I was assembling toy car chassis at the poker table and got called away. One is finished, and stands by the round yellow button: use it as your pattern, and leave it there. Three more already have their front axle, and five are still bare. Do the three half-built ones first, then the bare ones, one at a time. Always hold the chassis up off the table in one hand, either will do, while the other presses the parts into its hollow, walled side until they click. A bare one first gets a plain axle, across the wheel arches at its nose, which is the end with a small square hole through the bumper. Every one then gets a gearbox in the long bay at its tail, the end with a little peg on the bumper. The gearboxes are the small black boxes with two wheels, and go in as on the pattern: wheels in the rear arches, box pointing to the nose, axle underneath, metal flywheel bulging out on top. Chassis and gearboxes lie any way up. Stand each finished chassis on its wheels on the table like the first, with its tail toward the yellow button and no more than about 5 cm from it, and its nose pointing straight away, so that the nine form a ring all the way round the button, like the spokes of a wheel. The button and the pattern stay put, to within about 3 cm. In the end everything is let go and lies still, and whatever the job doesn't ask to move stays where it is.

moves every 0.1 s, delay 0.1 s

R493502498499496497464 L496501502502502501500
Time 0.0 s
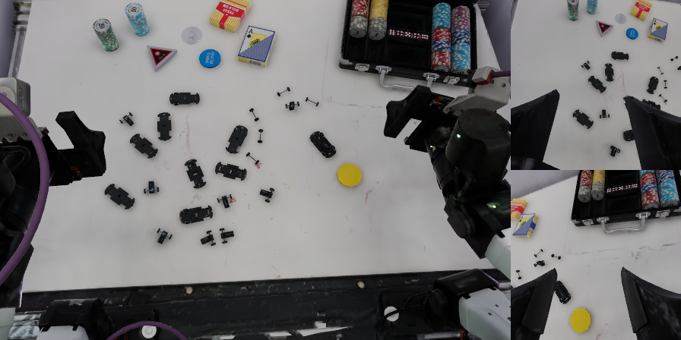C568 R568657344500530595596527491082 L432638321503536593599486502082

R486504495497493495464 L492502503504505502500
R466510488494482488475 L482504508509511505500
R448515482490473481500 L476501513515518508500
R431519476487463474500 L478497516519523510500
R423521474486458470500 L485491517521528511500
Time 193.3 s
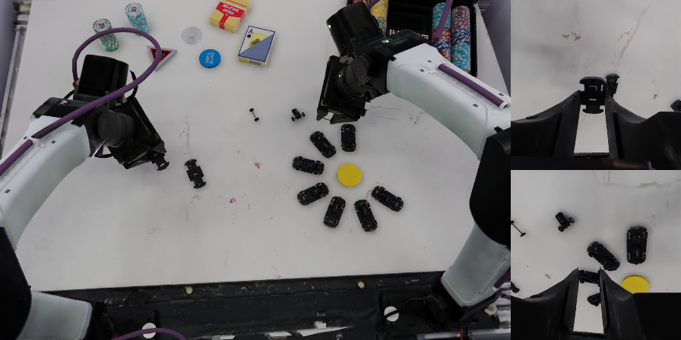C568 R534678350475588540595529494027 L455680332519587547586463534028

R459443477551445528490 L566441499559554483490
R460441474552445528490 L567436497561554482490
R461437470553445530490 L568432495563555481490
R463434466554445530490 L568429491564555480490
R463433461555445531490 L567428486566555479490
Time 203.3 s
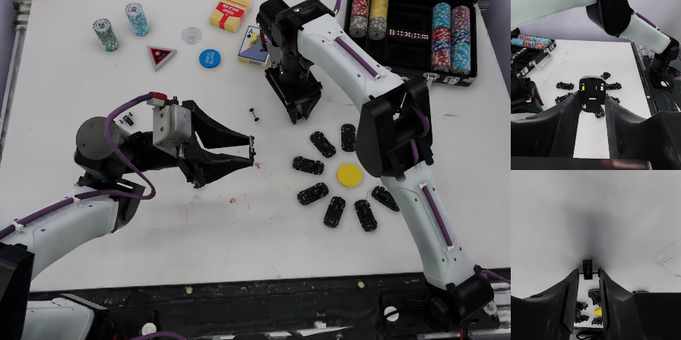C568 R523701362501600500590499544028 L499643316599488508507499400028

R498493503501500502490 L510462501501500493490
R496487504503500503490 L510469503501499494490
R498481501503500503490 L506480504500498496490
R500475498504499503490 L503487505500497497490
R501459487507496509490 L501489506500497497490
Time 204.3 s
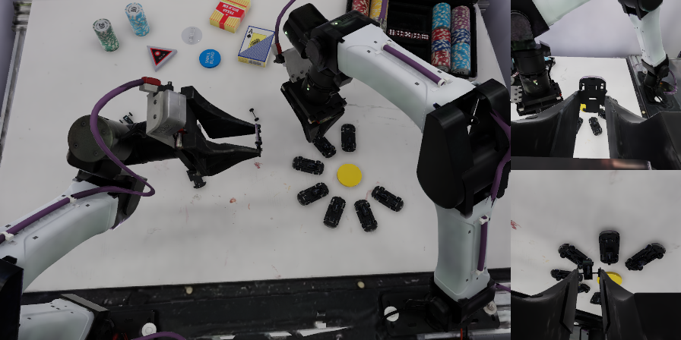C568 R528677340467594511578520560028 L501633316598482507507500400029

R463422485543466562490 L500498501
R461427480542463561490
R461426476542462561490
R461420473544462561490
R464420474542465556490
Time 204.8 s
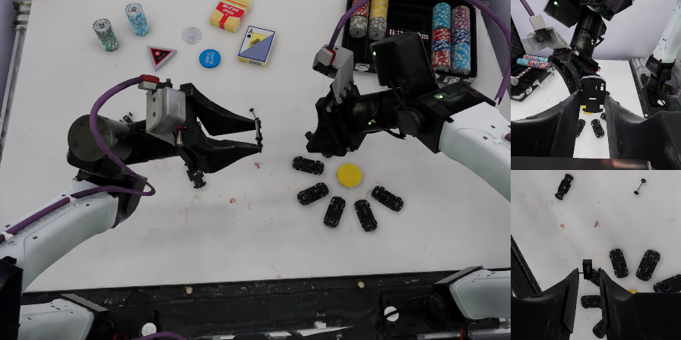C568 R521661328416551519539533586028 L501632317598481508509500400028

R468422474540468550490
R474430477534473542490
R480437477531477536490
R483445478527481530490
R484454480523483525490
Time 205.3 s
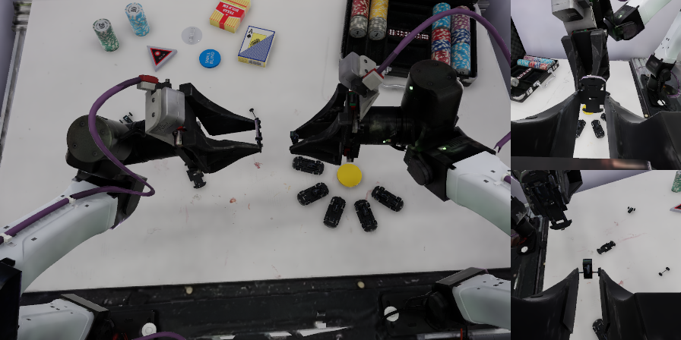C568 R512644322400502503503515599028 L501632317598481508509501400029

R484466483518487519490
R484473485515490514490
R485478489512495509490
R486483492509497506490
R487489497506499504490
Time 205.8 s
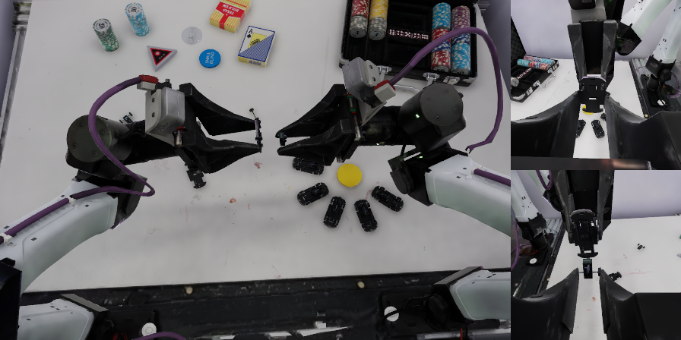C568 R507639317401490492491505599028 L501632317598481508509501400029

R487491501505501503490
R491492505505502503490
R493491506505503503490
R495491508505503503490
R496491507505503503490
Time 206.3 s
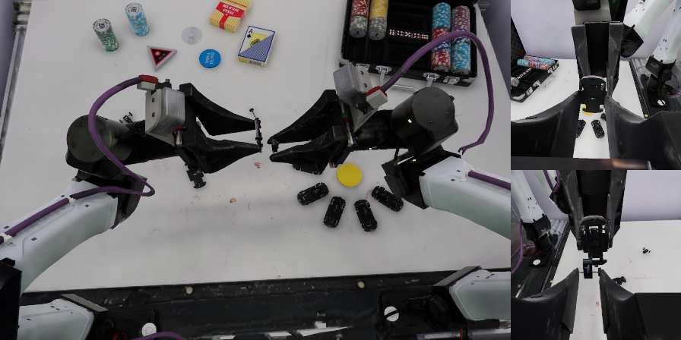C568 R505639315401490490490505599028 L501632317598481508509501400029

R496491507505502503490
R496491506505502503490
R496491506505502503490
R497490504505501503490
R499492503504501502490
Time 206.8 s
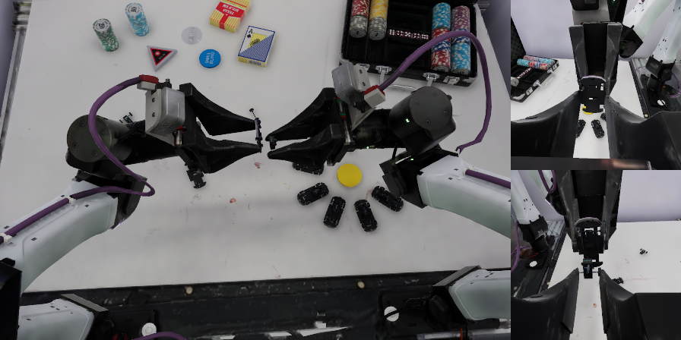C568 R504638316401488492492503600028 L501632317598481508509501400029

R500496501
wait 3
R499501499
R497501500
R494501500
R493501500
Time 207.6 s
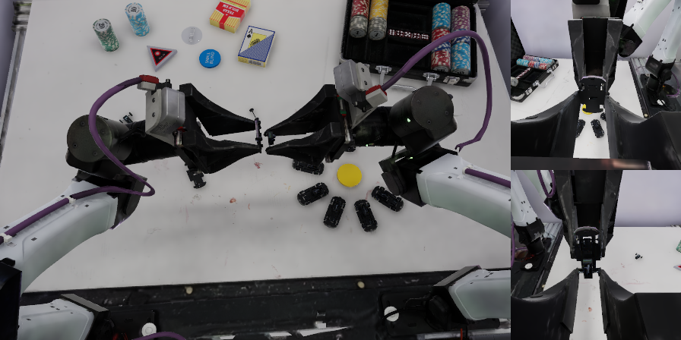C568 R504636317401487492492500600028 L501632317598481508508501400029

R491502500
R489503501
R489501501
R489501500
R491500499
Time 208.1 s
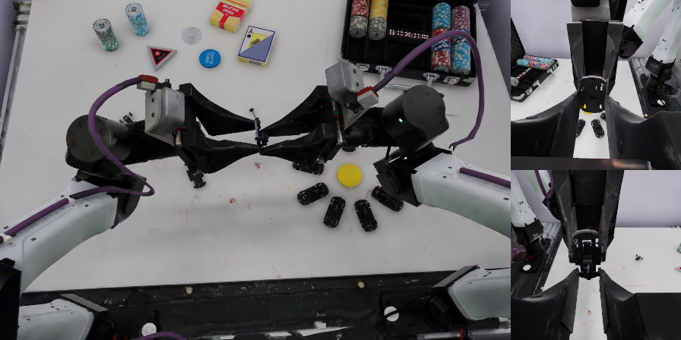C568 R501637317401487492492500600028 L501632317598481508508501400028

R492500500
R494500499
R495500500
R495500499
R495500500
R496500499
R496500499
R496500499 L501501499499500500514
R496500499 L501501500499500500510
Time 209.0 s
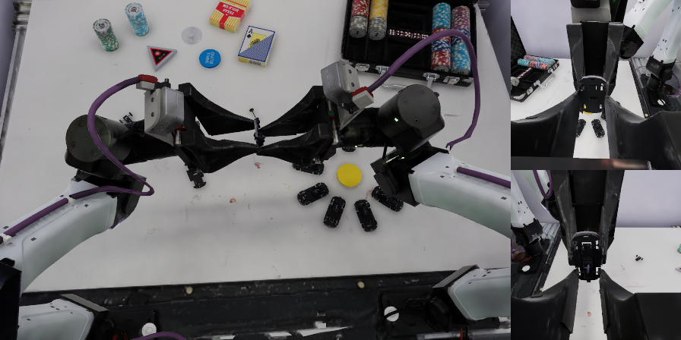C568 R500637317401488492492500600028 L501632317598481508509501400029

R496500499 L501501499500500500510
R499501500
R501503502 L499501502
R501503502
R501503502
R501503501
R509503502497501499490 L491502501499499500500
R516503503497502499490 L484503501
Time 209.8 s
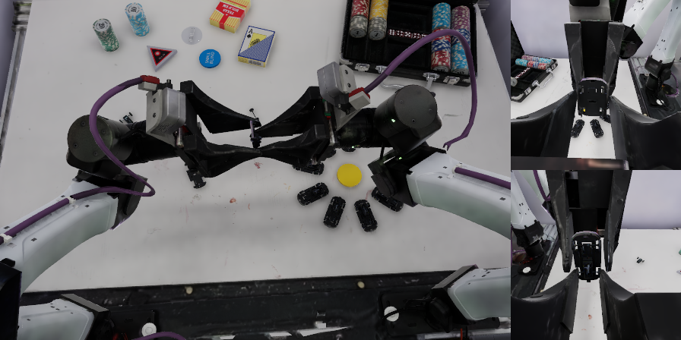C568 R499637316401487492492500600028 L502632316598481508508500400039

R533512508487512495490 L466512508491490504520
R548521511478522491490 L451518514484482506520
R557534511467534487490 L440529524473470510515
R558541513460542485490 L438540533465462513500
R556554518453547483490 L439556542456455516500
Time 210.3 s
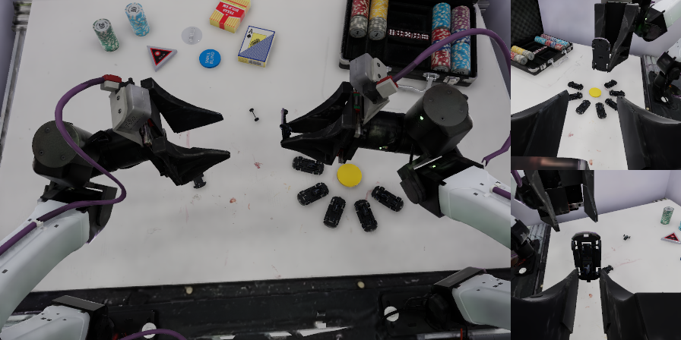C568 R516640323404500528527523594028 L482638323592493540538480410058

R556569522447550481490 L439570546449451518500
R558579523443553480490 L438574548447449520500
R559577521443554480490 L436568548449448521500
R559565520447555480490 L433566546450447521500
R559558520451555481490 L432566542450446521500
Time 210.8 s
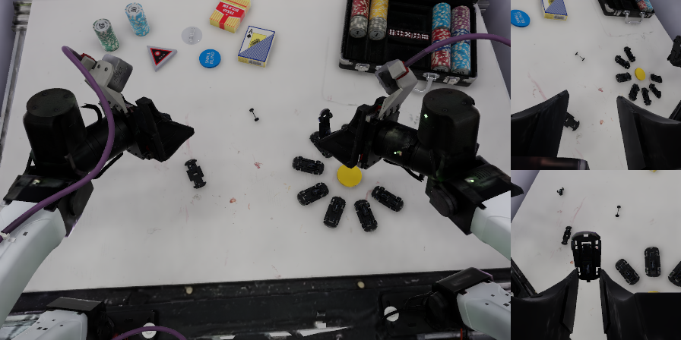C568 R533662332436547561576550541028 L464659338557540572580454462058

R559560517451556481490 L431563538451445520500
R559561514452556481490 L431559536453444520500
R556556511456554482490 L435555532456446519500
R553551509460552483490 L438552528459449519500
R544544503467544486490 L448545518466457516500
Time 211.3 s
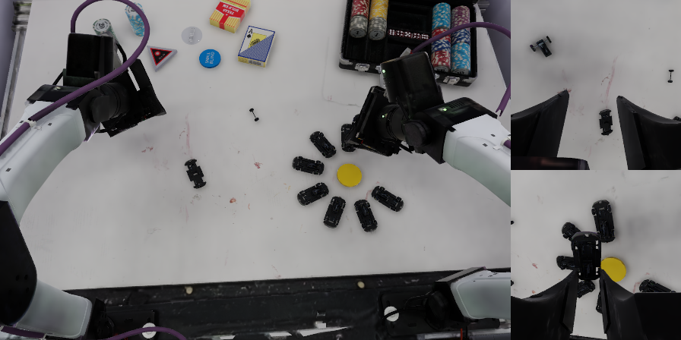C568 R551684341492590542589526462028 L444682355502586550588475539058

R537539500473538488490 L456539510471463514500
R525529495482526492490 L469528499481474509500
R515520494490517495490 L479518496489483506500
R508509495496510498490 L486512496495490504500
R505502497499507499490 L490510501498494503500
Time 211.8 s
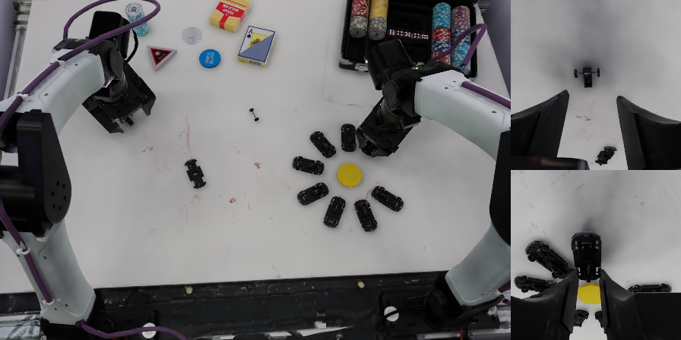C568 R560696342513597518575503434028 L435695357481595525575497567058

R504500498500505500490 L492512504499495502500
R503500498500504500490 L493514505499496502500
R503501498500503500490 L493510505500497501500
R503500498500503500490 L494506506501497501500
R503501498 L494503507502497501500
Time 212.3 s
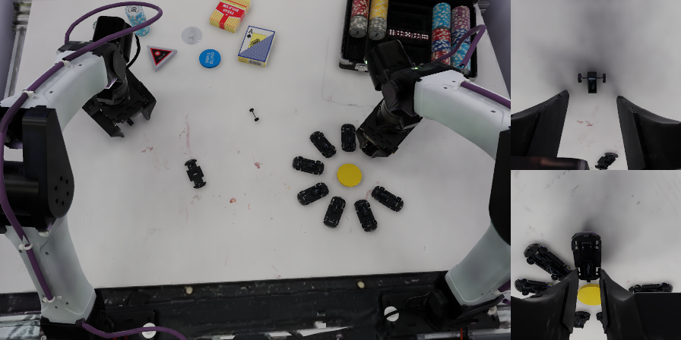C568 R560696342513597518573503432028 L434698357480595522574500568058

R502501498 L494502506502497501500
R502501497 L494503506501497501500
R501501497 L494503505501497501500
R501504496498500500490 L494503505
R501508494497500499490 L496501505
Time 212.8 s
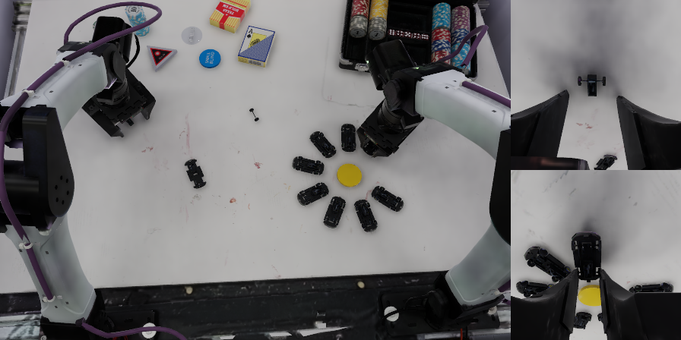C568 R561696342514597518572503430028 L433699357479595522572500569058

R501511494496500499490 L498498505
R501513493495500499490 L499498504
R501512494495499499490 L500498503
R501510494496499499490 L500498502
R501507495 L500498502
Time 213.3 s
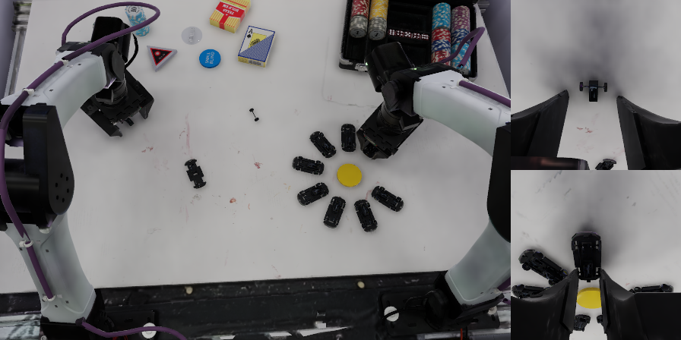C568 R561698341514598516572501430028 L433699358478595522572500570058

R501506496 L501498501
R500505496
R500506496
R501505496
R500505496
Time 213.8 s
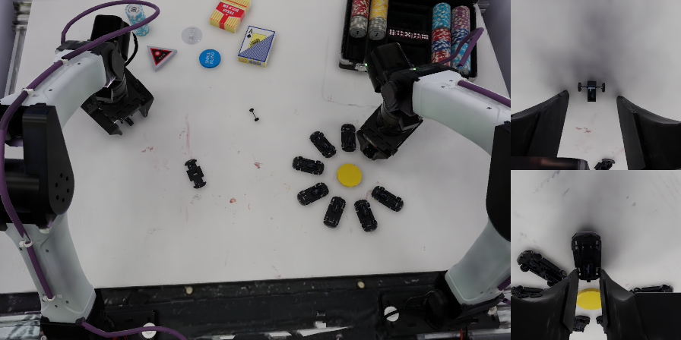C568 R561699341515598515572500430028 L433699359478595523572499570058

R500503498
hold
hold
hold
hold
R499499500500500500514 L500501499500500500460
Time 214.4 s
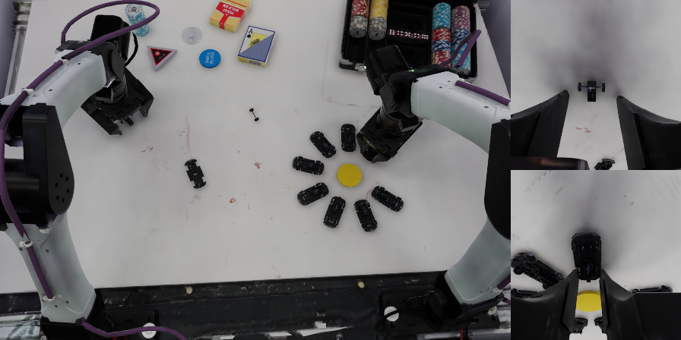C568 R561700340515598514572499430028 L433699359478595523572499570058

R499499500500500500510 L500501499500500500460
R499499500500500500510 L500501499500500500460
R500499500 L500501499500500500480
R499490503503500501500 L500501499500500500485
R498480506507500502500 L500501499500500500492
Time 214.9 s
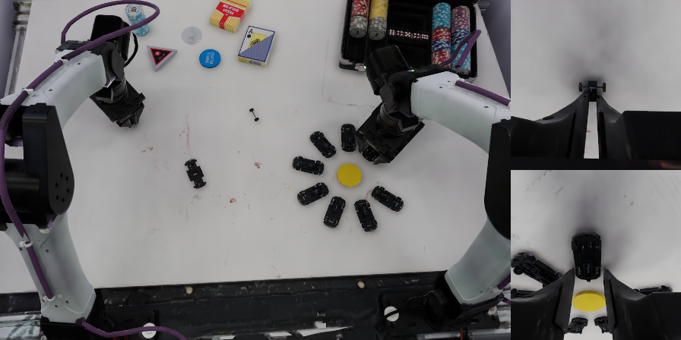C568 R561700340515598514572499430038 L433699359478595523572499570009

R497473506508499502500 L500501499500500500492
R496466506508498503500 L500501499500500500492
R488451501517487507508
R479440497525477510508
R466430492536464515507 L500495500501500500492
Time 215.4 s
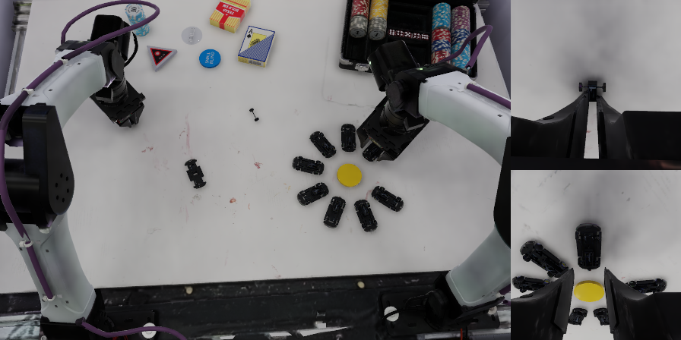C568 R561691339511597523576507435045 L433699359478595523572499570009

R454426491543454519500 L500488501503500500492
R447430493547448520500 L501481501503501500492
R444433494549445521500 L502474500504502499492
R441434494551443521500 L513457494511510497492
R438431493552442521500 L524441487518518494492
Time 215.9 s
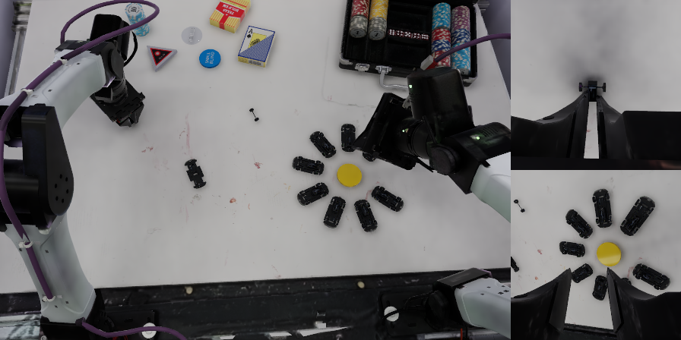C568 R548670331467573560589544495046 L433696359479594525572498570009

R437426491555441522500 L543429477529532489492
R437422488556441523500 L559423477539543486492
R438420482558440524500 L570426477545551484492
R440418478559440525500 L574430480549555483492
R443420474558442524500 L576433483550556483492
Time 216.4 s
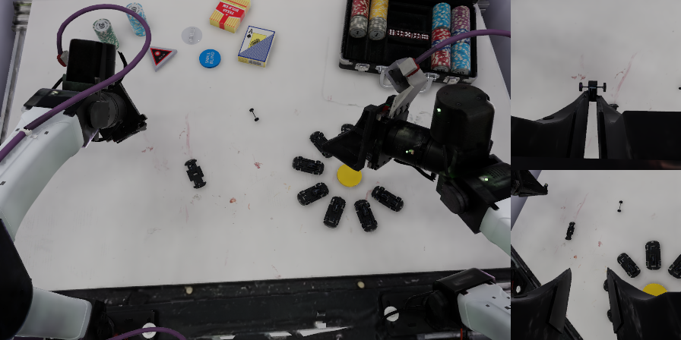C568 R527651327416527548555548569046 L448674343508578561590467530009

R448425471556445522500 L577434481551557483492
R454433468550453519500 L580431477553558483492
R459436467546459518500 L580427472554559482492
R469443474537471514500 L580425467556559482492
R478452480529480511500 L579423462557559481492
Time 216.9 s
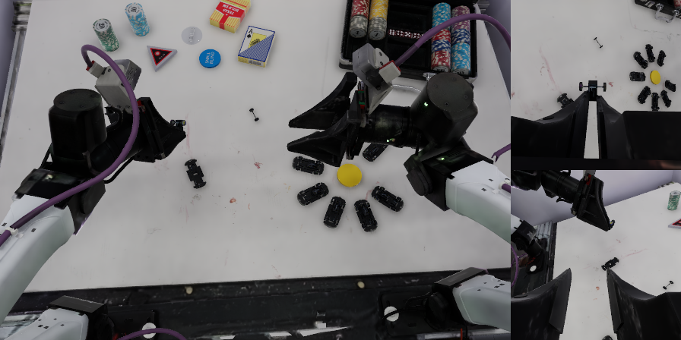C568 R510637321400494504503517598046 L473658333563535570576453455009

R489465485520488508500 L573426459556557482492
R494474489514492505500 L567429456554554483492
R497480492510495504500 L555440459548546485492
R498483493507496503500 L545448460543539487492
R493482493507496503500 L531457467534529489492
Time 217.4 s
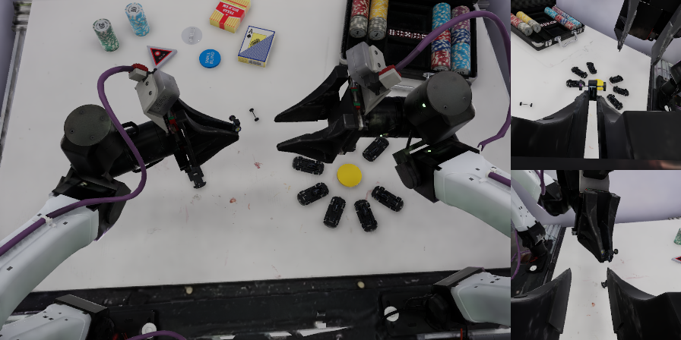C568 R508632319401490496495506600046 L496642323595493530528478407009

R489482493507496503500 L521462475528522491492
R487483494506497503500 L512467483520514494492
R488488497505498502500 L507473489515509496492
R492491501504500501500 L505481492510506497492
R495492503503501501500 L504485494508505498492
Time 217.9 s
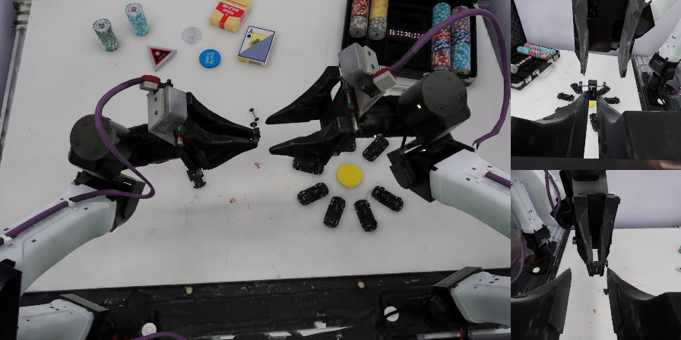C568 R504629316401489491491503600046 L500636318598484513512495401009

R498493503503501501500 L504486495507505498492
R498493502 L504488496506504499492
R498493502 L504490497504503499492
R498493502 L503495498502502500492
R498494502
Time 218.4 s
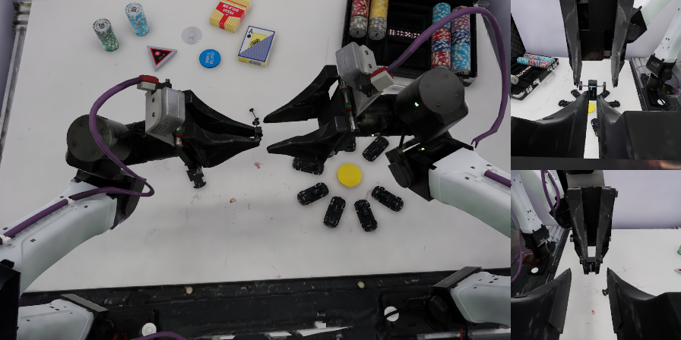C568 R504628316401488491491501600046 L501632316598481508508500400009

R499496501
R496498500
R494498500
R491498499
R491499500
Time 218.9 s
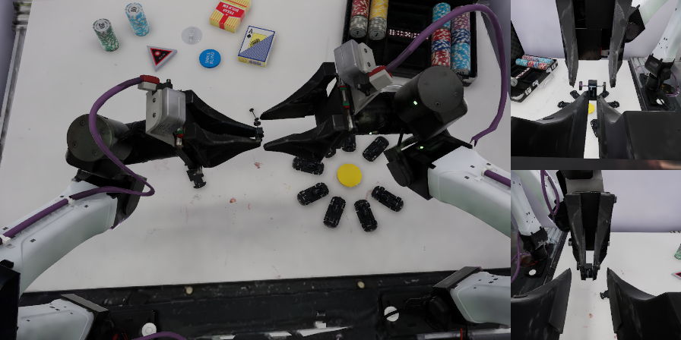C568 R502627316401488491491499600046 L502632316598481507508501400009

R493501501 L500501501
R495501502 L500501501
R497501502
hold
hold
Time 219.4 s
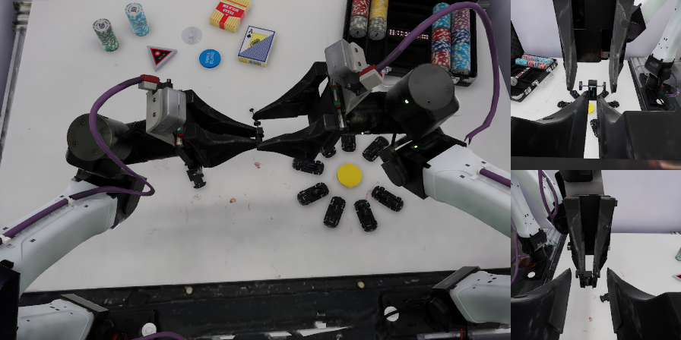C568 R500627316401488491491500600046 L502632316598482508508500400009

hold
hold
hold
hold
R500500500500500500460
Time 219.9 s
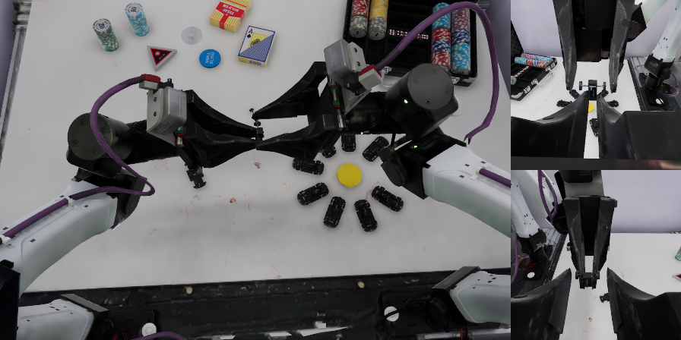C568 R500627317401488492492500600046 L502632316598482508508500400009

R500500500500500500460
R500500500500500500466
R500500500500500500473
R500500500500500500473
R500500500500500500473
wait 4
L499500500501500499514
L500500500501500499510
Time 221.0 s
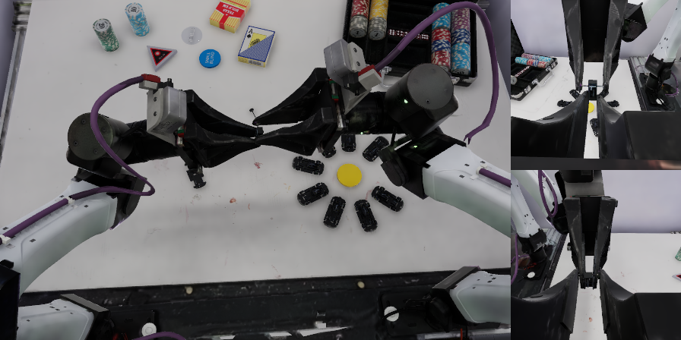C568 R500627316401488491491500600028 L502632316598482508508500400009

L499500500500500499509
hold
hold
L500502500
L500503500
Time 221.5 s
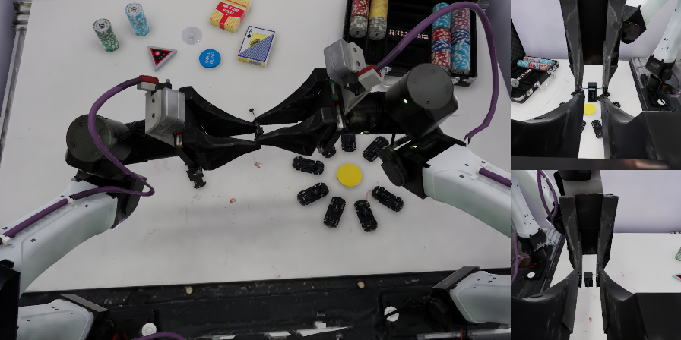C568 R500627316401488491491500600028 L502632316598481508508502400019

L500503500
R508501500 L491501500
R515503501 L483500499
R522516501504499494490 L461503498499495503500
R528529498508498488490 L442507496498490506500
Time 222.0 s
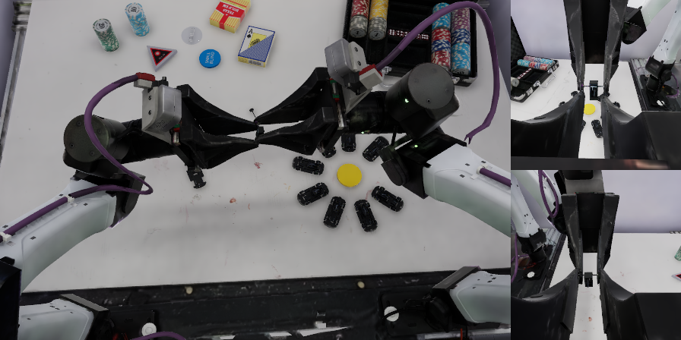C568 R501627318401488492493499600028 L498632318598481510510500401019

R524540493511496482490 L429515493497482510500
R518544488513493479490 L428522492495478513500
R511548487516491475490 L442531494492478514500
R507550489517489472490 L453540498489480513500
R506563487522485463490 L470543500487486511500
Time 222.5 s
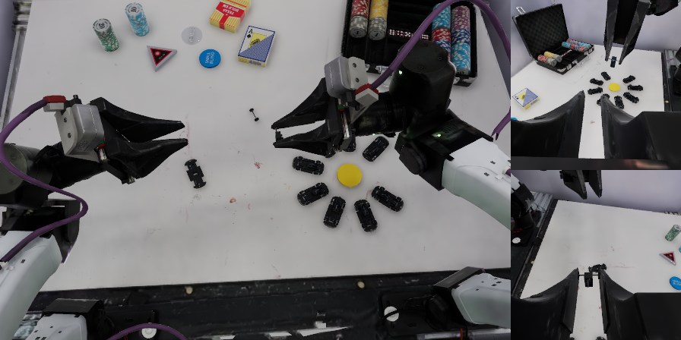C568 R506638320401513491488482598028 L472631317592489539540506408019

R504579484524481455490 L478542500487490508500
R506590482526475448490 L488533499490494505500
R510591481528470444490 L493525498493496504500
R514584484528464445490 L496518498495498503500
R516577488528460447490 L497514498497499502500
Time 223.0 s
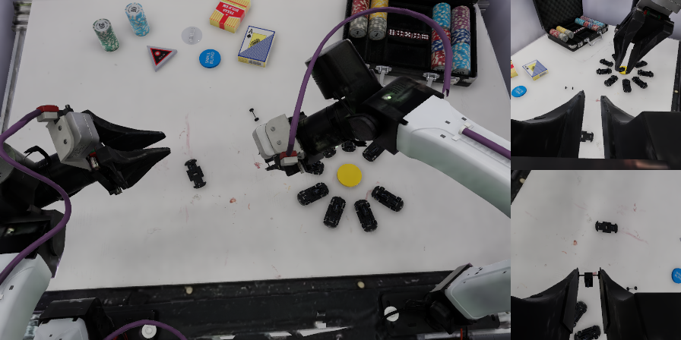C568 R502666316430568479447469579028 L467638317588498547547500412019

R516569491524459452490 L498511498
R517564494521459456490 L498509498
R517554496515465464490 L498509498
R516546498511470470490 L499506498
R515532499506480480490 L499503498
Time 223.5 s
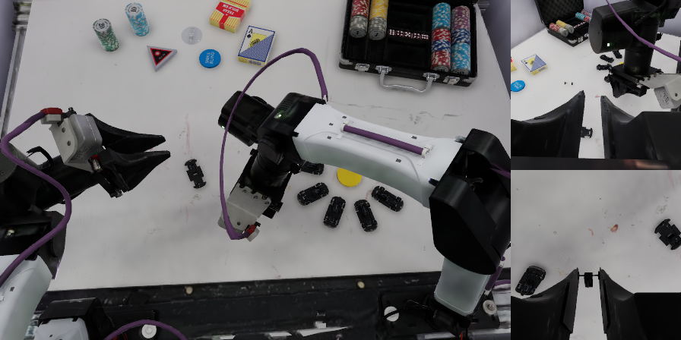C568 R502691314483597481407491536028 L467641317588500548548498412019

R513521499502488488490
R510514498500494494490
R507513498498497497490
R505515496497499498490
R504517495496500498490
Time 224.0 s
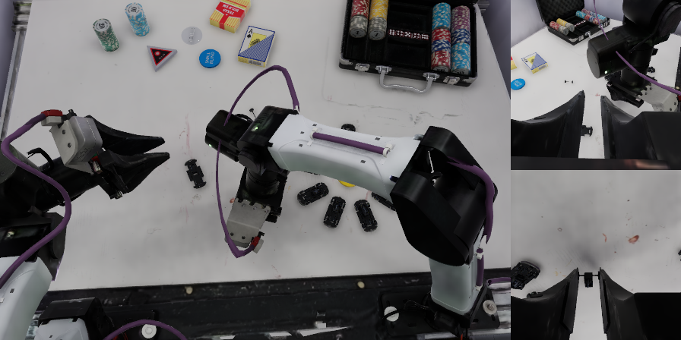C568 R503696315493599485403497525028 L466641317588500548548499412019

R506514494496500498490
R507511493496500498490
R508508492496500498490
R509508491495501498490
R509508491495501497490
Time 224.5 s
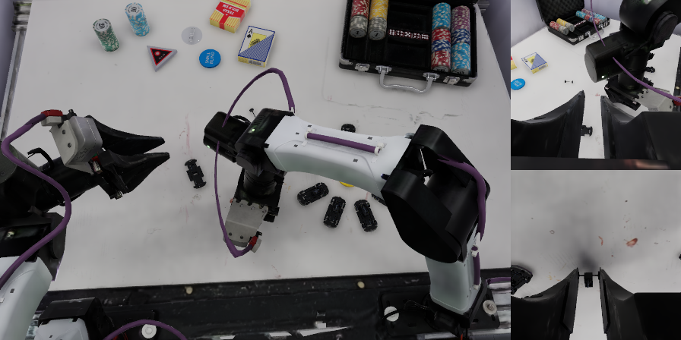C568 R502698316493599486403497525028 L466641317588500548548499412019

R509507491495501497490
R509507491495501497490
R508506491495501498490
R506504492496501498490
R504502494497500499490
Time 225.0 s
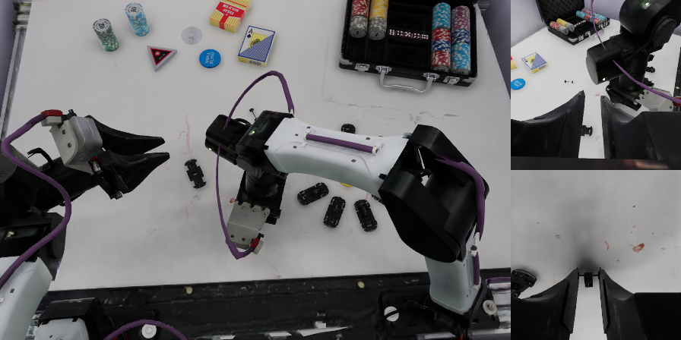C568 R504700314495599483403499525028 L466641317588500548548499412019

R501500497
hold
hold
hold
hold
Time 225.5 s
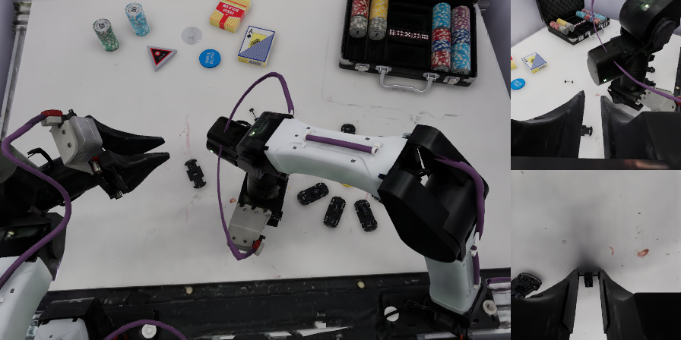C568 R505700313496598482403500525028 L466641317588500548548499412019

hold
R500499501500500500521 L493500502500497501500
R500499501500500500521 L486500504499493501500
R499499501500500500520 L467500508497484502500
L453501511495476504500
R496490502502500503500 L435502515493467505500
R494480504504500506500 L425502518492462506500
